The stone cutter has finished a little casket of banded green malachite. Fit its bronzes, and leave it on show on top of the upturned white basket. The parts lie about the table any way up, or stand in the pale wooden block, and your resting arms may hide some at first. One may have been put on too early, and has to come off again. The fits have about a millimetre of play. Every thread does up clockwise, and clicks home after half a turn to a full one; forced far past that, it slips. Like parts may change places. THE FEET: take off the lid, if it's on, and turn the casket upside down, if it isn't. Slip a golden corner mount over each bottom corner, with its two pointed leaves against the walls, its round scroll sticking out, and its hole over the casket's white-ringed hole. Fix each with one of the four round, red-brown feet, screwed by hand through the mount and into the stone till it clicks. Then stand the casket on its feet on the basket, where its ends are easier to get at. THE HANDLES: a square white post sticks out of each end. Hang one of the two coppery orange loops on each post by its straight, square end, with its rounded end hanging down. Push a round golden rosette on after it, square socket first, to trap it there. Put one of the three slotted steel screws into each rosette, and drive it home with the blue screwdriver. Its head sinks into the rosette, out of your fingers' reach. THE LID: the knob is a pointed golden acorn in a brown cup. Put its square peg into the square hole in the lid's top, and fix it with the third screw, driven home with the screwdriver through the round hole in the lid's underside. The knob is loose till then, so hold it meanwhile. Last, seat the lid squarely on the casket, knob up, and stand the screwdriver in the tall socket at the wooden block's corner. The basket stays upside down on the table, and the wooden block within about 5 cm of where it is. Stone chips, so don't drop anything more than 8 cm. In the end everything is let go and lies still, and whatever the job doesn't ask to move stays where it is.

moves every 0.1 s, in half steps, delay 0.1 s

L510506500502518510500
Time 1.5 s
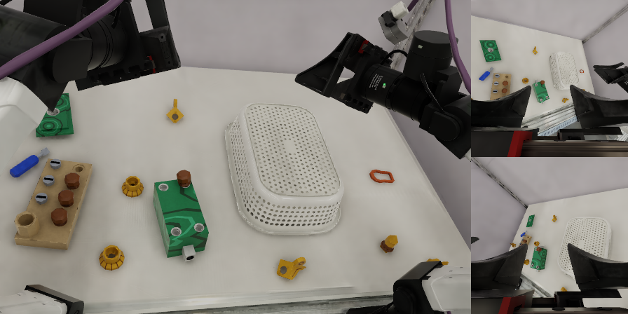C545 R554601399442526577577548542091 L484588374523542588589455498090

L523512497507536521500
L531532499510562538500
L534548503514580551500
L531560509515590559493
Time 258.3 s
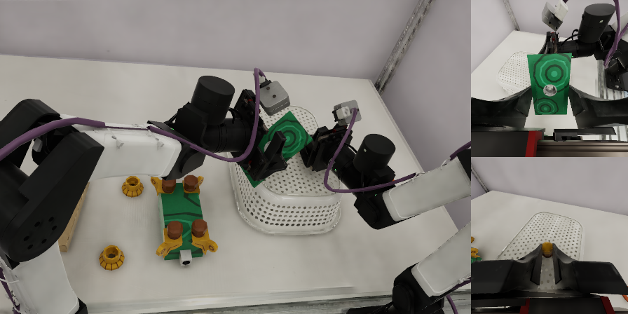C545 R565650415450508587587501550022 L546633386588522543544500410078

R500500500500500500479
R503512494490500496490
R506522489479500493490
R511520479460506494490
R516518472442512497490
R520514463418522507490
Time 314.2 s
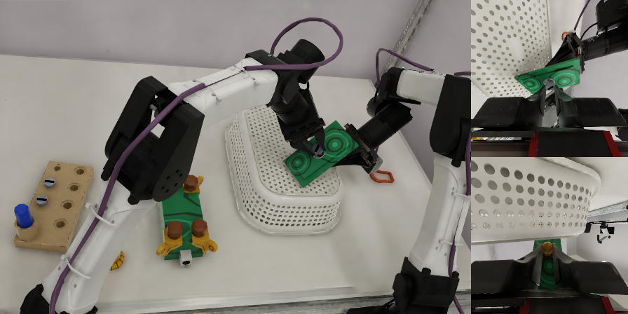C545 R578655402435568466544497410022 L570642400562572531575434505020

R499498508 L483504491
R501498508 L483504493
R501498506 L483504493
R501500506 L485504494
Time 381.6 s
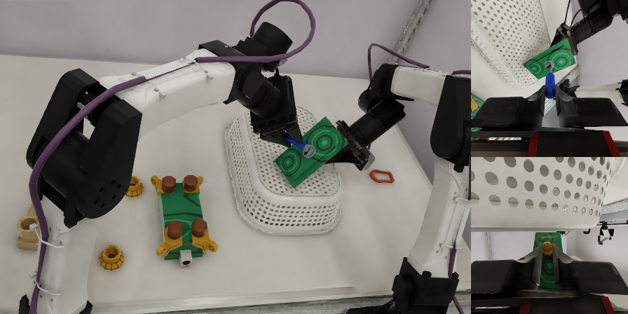C545 R571652399435569468545500411022 L554629390567564537573434484021

L505514507
L505514505
L503506505
hold
hold
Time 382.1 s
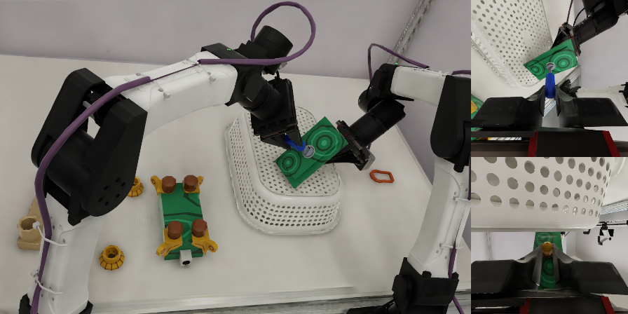C545 R571652399435569468545501411022 L554631391566565537574434485021

hold
hold
hold
hold
hold
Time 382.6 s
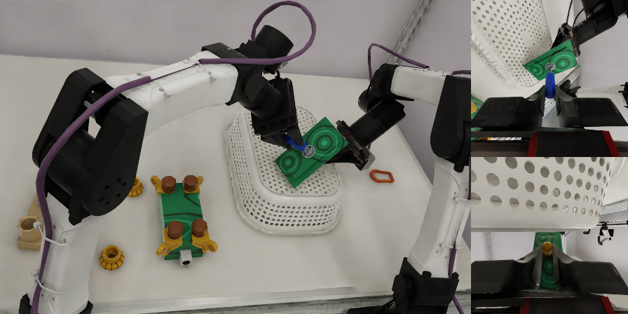C545 R571652399435569468545501411022 L554631391566565537573434484021

hold
L496502499515516510490
L494504499529530519490
L494504499546546527490
L494504499556556533490
L496504499559558536490
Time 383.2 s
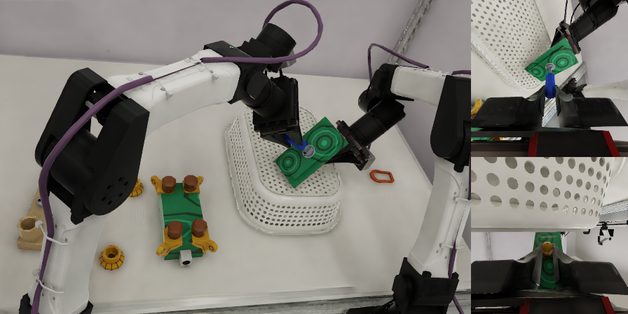C545 R571652399435569468545501411022 L555631391567565536574443464021

L496504499561560536490
L496504501561558536490
L498502502563558536490
L497502504563558536490
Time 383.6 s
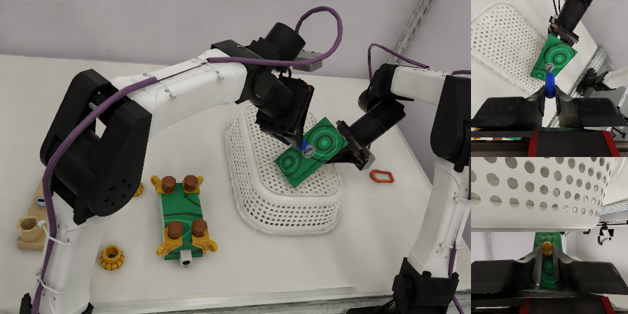C545 R571652399435569468545501411022 L555631391568565535568465436021

L500502502563558536490
L500500502563558536490
L500500502563558536490
L500498502565558536490
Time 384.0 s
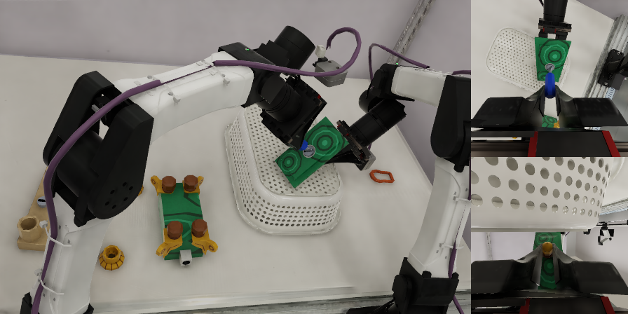C545 R572652399435569468545501411022 L556631391568565535550494414021

L498498502565558535490
L498498502565560535490
R497498495 L498498500565560535490
R497498495 L498496500566560533490
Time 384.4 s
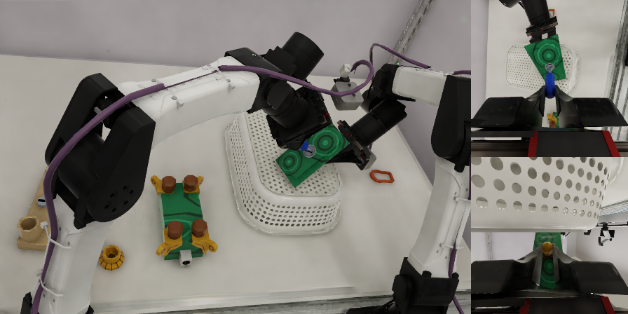C545 R572652400435569469544501410022 L557631390567566534519528406021

R497498495 L498494500566558531490
R496498497 L500494498566558531490
R497498495 L500494498566558531490
R497498495 L500494498568560531490
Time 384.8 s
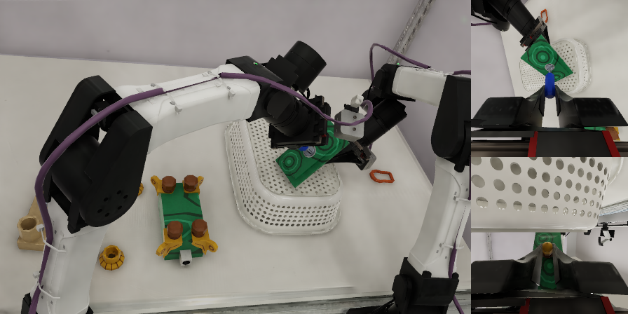C545 R572652400435569469544501410022 L557632390566567533489553416021

R496498497 L503494496568560531490
R496498497 L503494496568560531490
R498498498 L503494496566560531490
R498498498 L503494496566560531490
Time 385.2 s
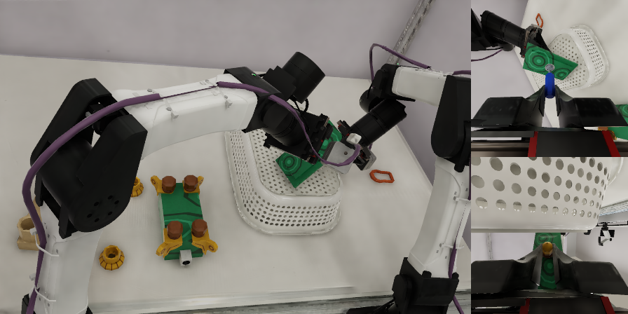C545 R572652400435569469544501410022 L556632390566567534459569440021

R498496498 L503494494566562531490
R498496498 L503494492564560528490
R498496498 L501496492562558528490
L499502492549546522490
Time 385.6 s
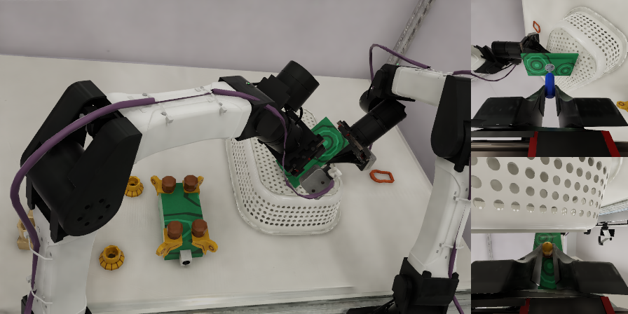C545 R572652400435569468544500410022 L556633389565568534437573474021

L495506493536534518490
L495506493523522510490
L497506495513514506490
L497504495508510501490
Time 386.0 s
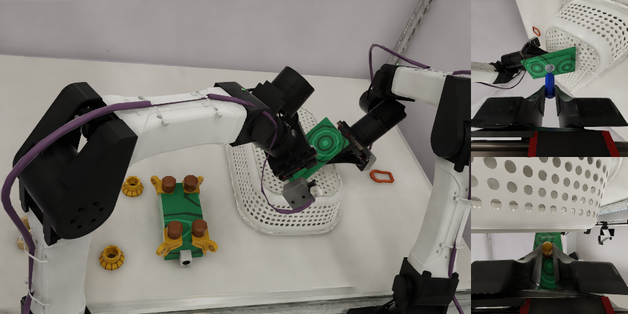C545 R572652399435569468544500410022 L556633389565568535430571491021

L495504495506506501490
L495506495504506501490
L495506495
L497506495
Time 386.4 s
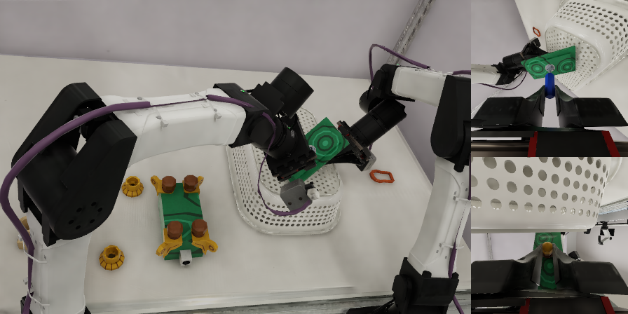C545 R572652399435569468544500410022 L556633389565567535429571495021

L497504495
L499504494
L499504494
L501504494
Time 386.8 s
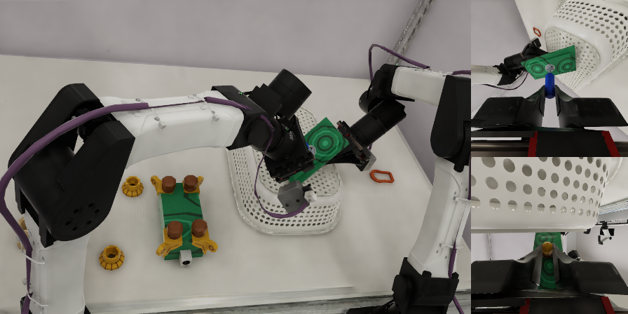C545 R572652399435569467545500411022 L556633389565567535429571497021

L501504496
L501504496
L499504496
L499504496
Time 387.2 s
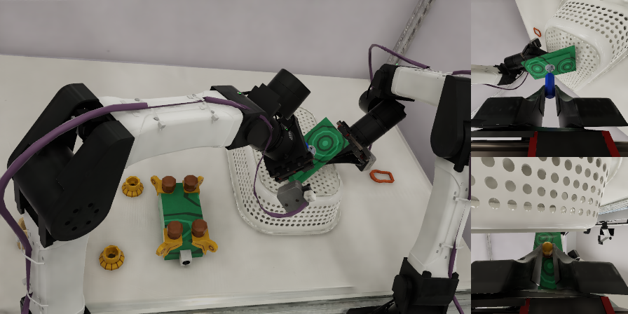C545 R572652399435569467545499411022 L556633389566567535430571497021

L498504498
L498504498
L498504498
L498504498
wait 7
L494502497
L493500495
L485494492
L479488489
L479486489
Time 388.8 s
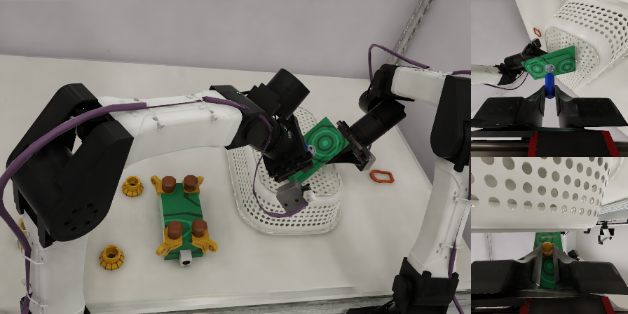C545 R571652399434568467545500410022 L555633389566567535430571497021

R504504503 L481484491
R507508505 L485488492
R509508505 L489490494
R509508505 L491490493
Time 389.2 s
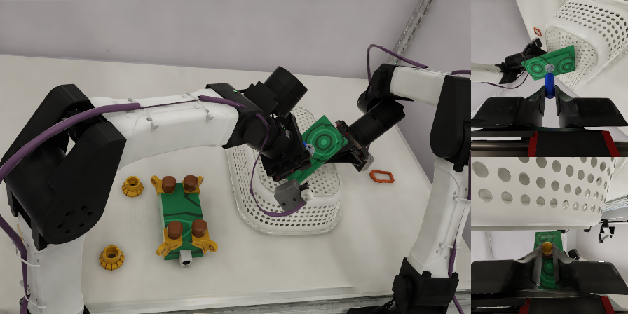C545 R570651399434567467545500410022 L554632388566567535430571496021

R507508505 L491492495
R505508505 L491492495
R506508503 L490492496
R506506503 L490492496
R504504501 L495488503
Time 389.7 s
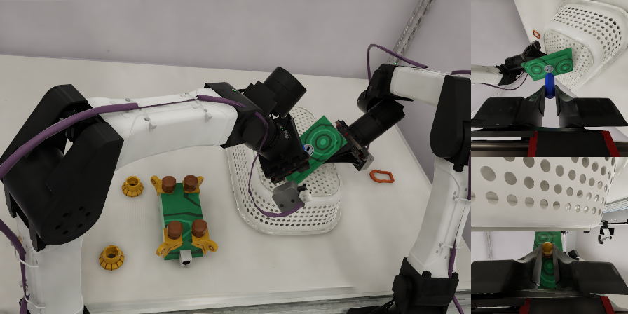C545 R570652399434568468545501411022 L553633386565569532429570495021

R504502499 L500478510509496495490
R505502497 L504476513509496495490
R504502499 L504478515509496495490
L504484515509496495490
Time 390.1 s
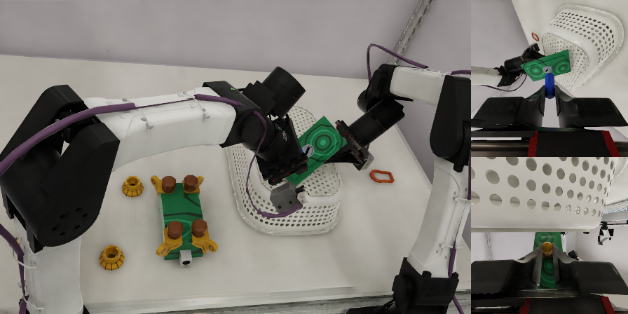C545 R571652399435569468545501411022 L553633385565570531428569495021

L504486515509496495490
L504488511507498497490
L503492509
L501498504
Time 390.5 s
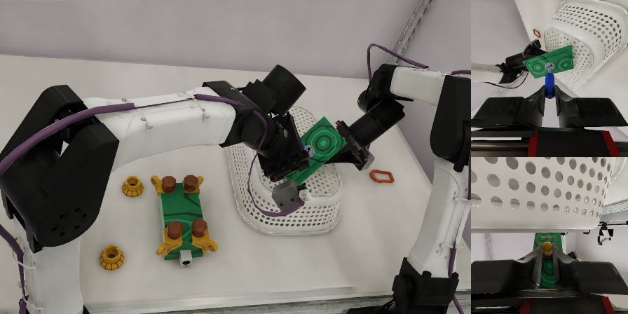C545 R571652399435569468545501411022 L553631387566568533429571496021

hold
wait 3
L497506495470474487490
L493512491440448472490
L496512489409422460490
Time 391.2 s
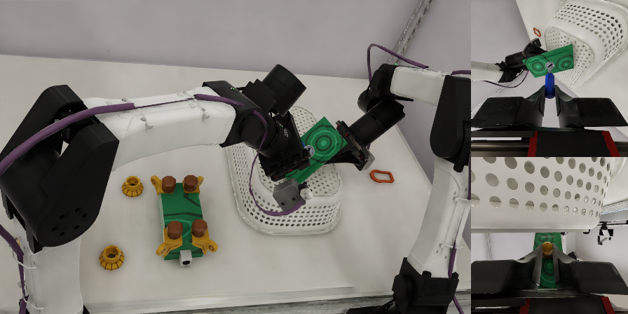C545 R571652399435569467545500411022 L553630387566567534432572491021

L496516489390408452490
L502524488380404449490
L502536484375404448490
L503540482372406450490
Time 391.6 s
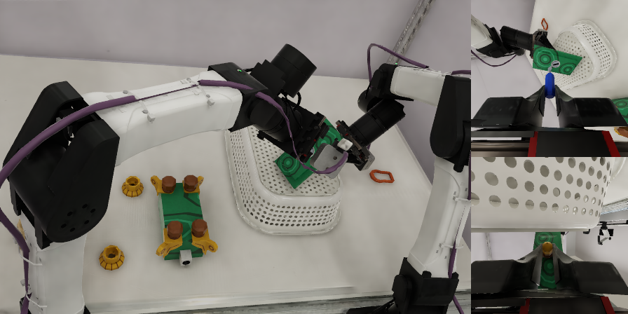C545 R571652399435569467545500411022 L554625387570563534470569434021

L500536488373406448490
L499528492375406446490
L501526492375406446490
L503522492375406444490
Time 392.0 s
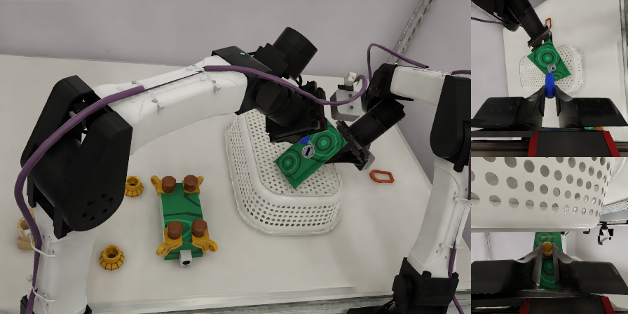C545 R571652399435569467545500411022 L554626389572561533521527406021

L507520493377408444490
L507518495377408442490
L508514499380408441490
L508514503384408441490
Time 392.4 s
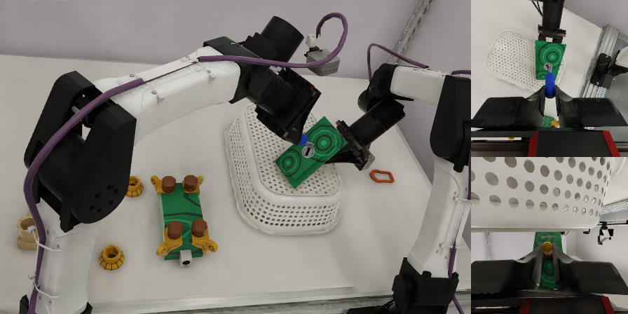C545 R571652399435569467545500411022 L554626389573560534556477420021

L505520507387410444490
L498534500400424454490
L494534497414436464490
L496522499441454477490
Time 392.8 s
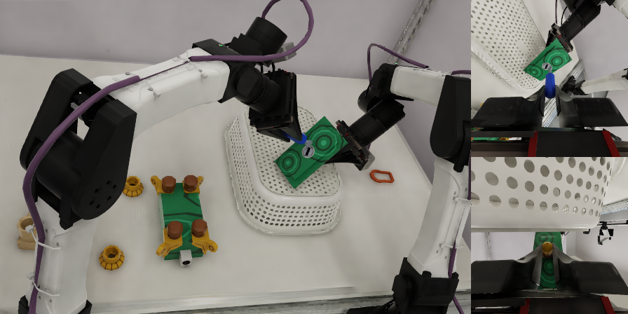C545 R571652399435569467545500411022 L553628391572560536569435469021

L498508502459466488490
L500502502477480492490
L498504502484486498490
L496506501490492500490
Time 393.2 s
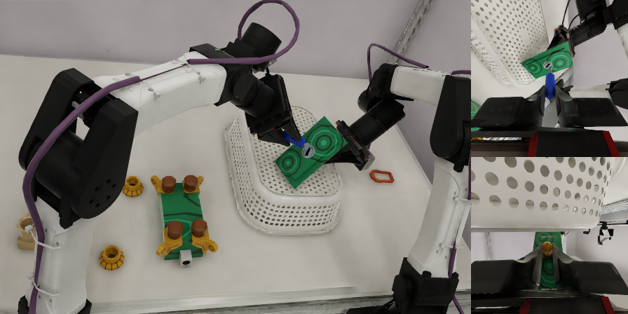C545 R571652399435569467545500411022 L553629391571561536567426492021

L496508501492494501490
L496508501492496501490
L496508501494496501490
L496506499494496501490
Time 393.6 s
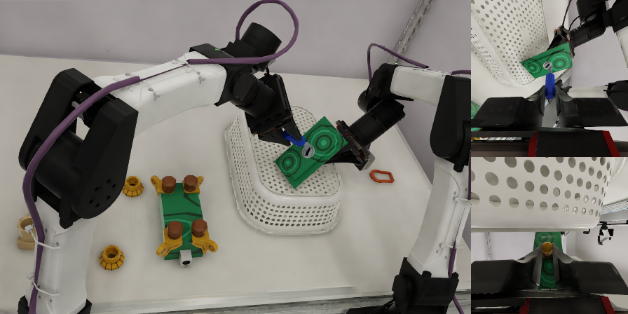C545 R571652399435569467545500411022 L553629391570561536567426495021

L496508501496498501490
L496506501
L498504502
L500504502
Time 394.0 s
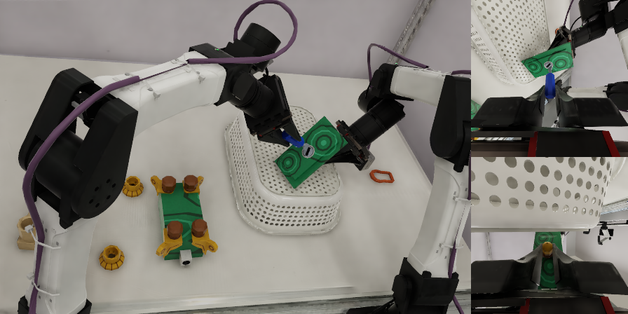C545 R571652399435569467545500411022 L552629391570562536567426497021

hold
hold
hold
L502504500
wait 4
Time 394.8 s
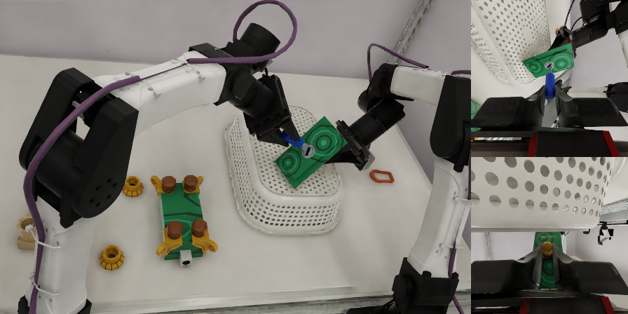C545 R571652399435569467545500411022 L552629391569562536567426498021

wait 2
L502502500
L506504501
L506508501
L506512499
L506510499
L506506499
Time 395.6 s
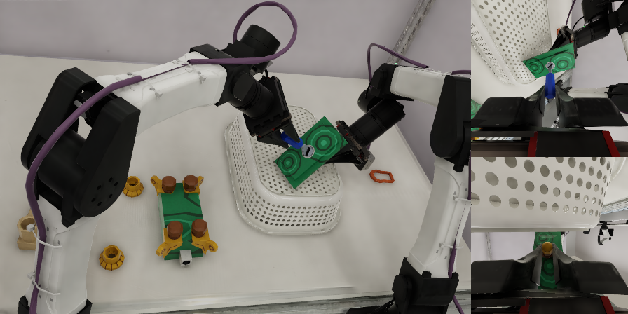C545 R571652399435569467545500411022 L552630391569563536568426498021

L504508499
L502508498
L502508500
L502508500
L502510498
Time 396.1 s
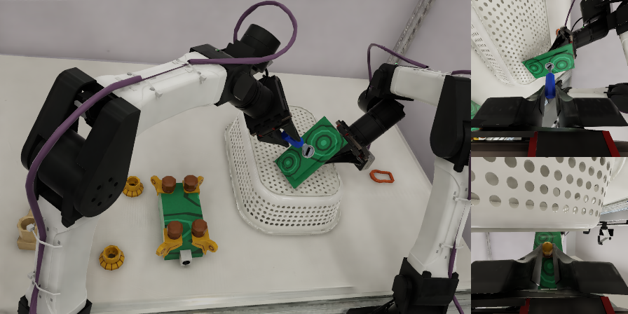C545 R571652399435569467545500411022 L553630392570562536567426497021

L500510498
L500508498
hold
hold
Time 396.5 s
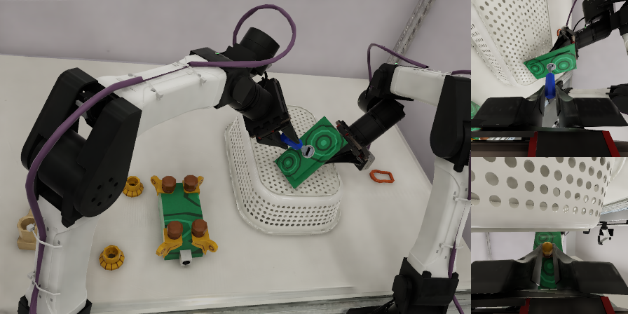C545 R571652399435569467545500411022 L553631392569562536567426498021

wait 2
L502500498
L504500499
L508502499
L512504500
L514506500
L512506500
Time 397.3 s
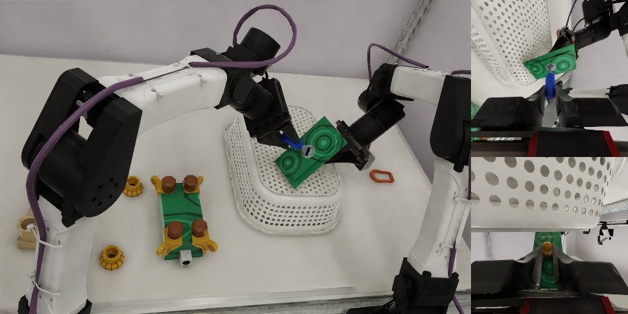C545 R571652399435569468545500411022 L553632392569562537567426498021

L510504500
L508504499
L508506499
L508504499
L508504499
L508504499
L506504499
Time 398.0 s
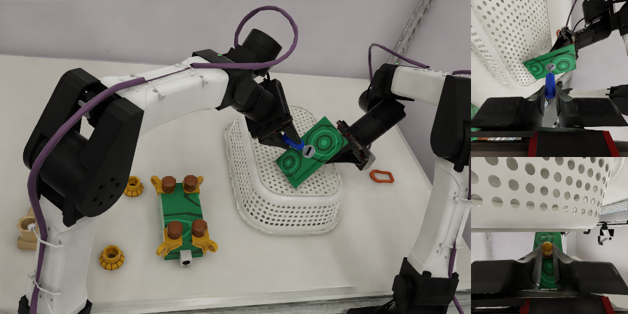C545 R572652399435569468545500411022 L554632392569562537567426498021

L504504499
R496498497 L502502498
R496498497
R496496497
R496496497
R496496497
R496496497 L502502498502502502490
R496498497 L505502497504504503490
R496498497 L507500497506504503490
R496496497 L509500495506506503490
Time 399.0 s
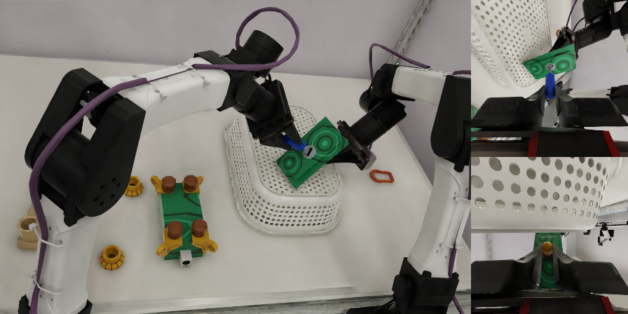C545 R572653400436570468545501411022 L554632392569562537568426498021

R496496497 L509500497506504503490
R496496497 L508500499506506501490
R496496497 L508502501504504501490
R496496497 L508504501504506501490
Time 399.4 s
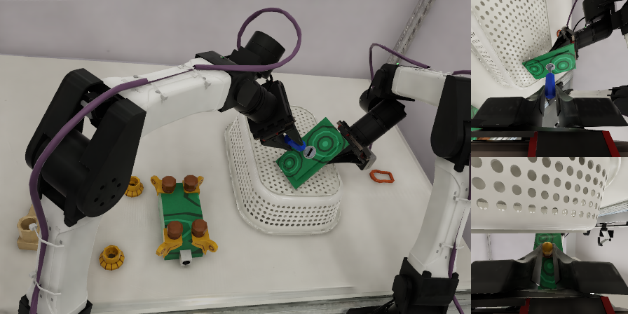C545 R572653400436570468545501411022 L554632392569562538568427497021

R496496497 L508504501504506501490
R496496497 L508502501504506501490
R497496495 L508504501
R497496495 L506504501
R497496495 L506502501
R497496495 L506502501
R497496495 L506504501
R497496495 L506502501
R496496497 L506504501
R496496497 L506502501
R497496495 L506504501
R496496497 L506504501
R496496497 L506504501
R496496497 L502500498502504500490
R496496497 L497498495500502502490
R496496497 L495494495
R496496497 L491490493500500500490
R498496498 L493494493
R504506501 L494496497
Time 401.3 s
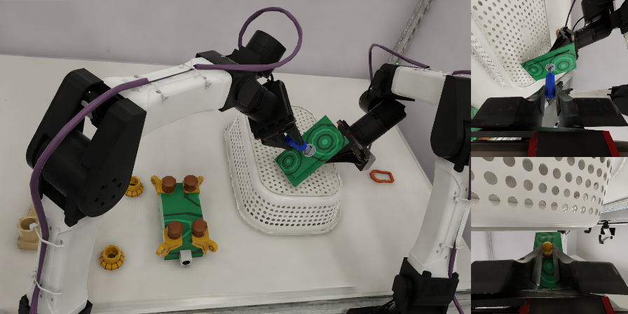C545 R571652399434568468544500410022 L555632391569562537568427496021

R504506501 L494498497
R504506501 L494498497
R504506501 L494496497
R504506503 L494496497
R504506501 L494496497
R504506503 L494498497
R504506503 L494496497
R504504503 L494496497
R504504503 L494496497
R504504503 L496496497
R504504503 L496498497
R504504503 L496496497
R504504503 L496498497
R504504503
R504504503 L500498500
R506504503 L499498504
R506504503 L501500506
R504504503 L501500504
R504504503 L501498506
R504504503 L501500506
R504504503 L501500506
R504504503 L501498506
R504504503 L501498506
R504504503 L501498506
R504504503 L501498504
R504504503 L501498506
R504504503 L501498506
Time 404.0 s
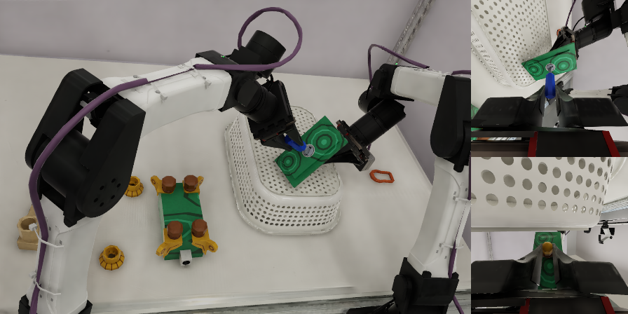C545 R571652399434568467544500410022 L554632391569563537568427497021

R504504503 L501498504
R504504503
R504502501
hold
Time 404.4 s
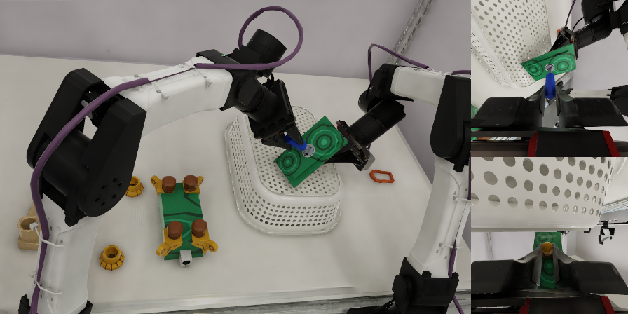C545 R571652399435568468544500410022 L555632391569562537568427497021

hold
hold
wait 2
L498502502513512508490
L496506501526524514490
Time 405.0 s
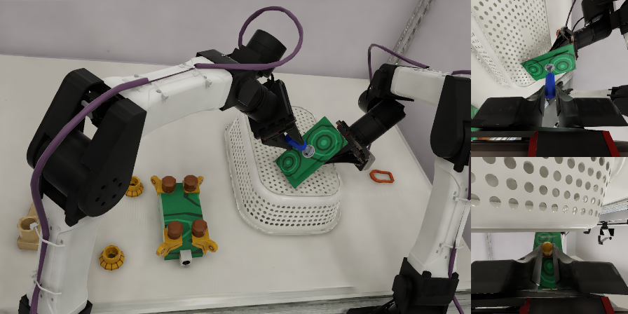C545 R571652399435569468545500411022 L555632391569563537568427496021

L496504501539536522490
L498504500547544525490
L502502500550546528490
L502502498550546528490
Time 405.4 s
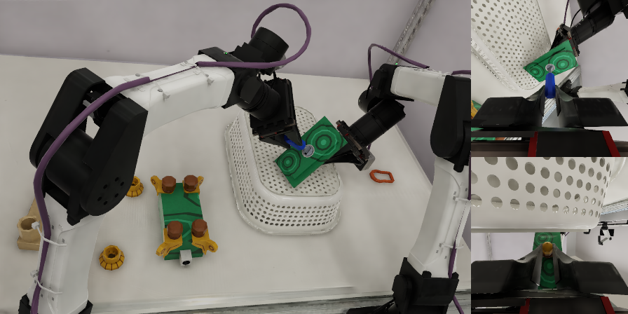C545 R571652399435569468545500411022 L555632392569562537572435476021

L504498499539538522490
L507496497530528517490
L506498499519518509490
L504498499513512506490
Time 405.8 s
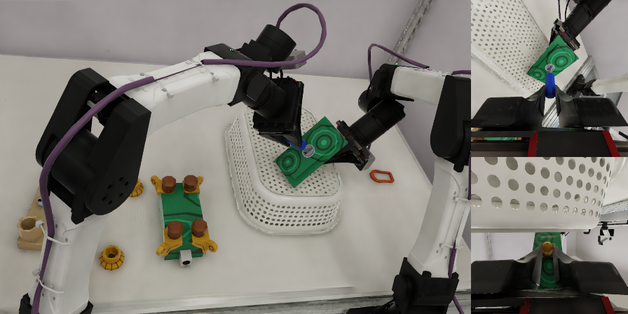C545 R571652399435569468545500411022 L555631392569563536571447454021

L504498499508506503490
L504498499506504501490
L504498499504504501490
L504498499
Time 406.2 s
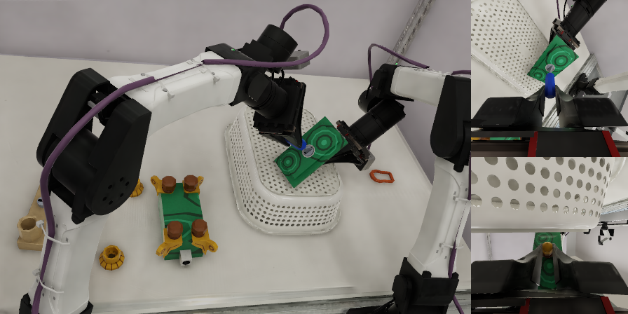C545 R571652399435569468545500411022 L555632392569563536571450450021

L504498499
L504498499
L504498499
hold
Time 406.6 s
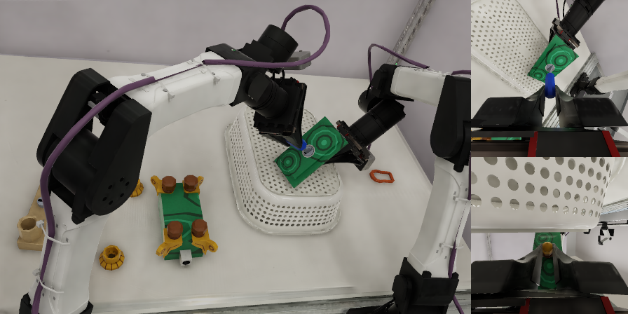C545 R571652399435569468545500411022 L555632392569563535570451449021

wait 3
L502498500498496498490
L502498502495494495490
L502498500495492495490
L500498502493492495490
L500498502495494495490
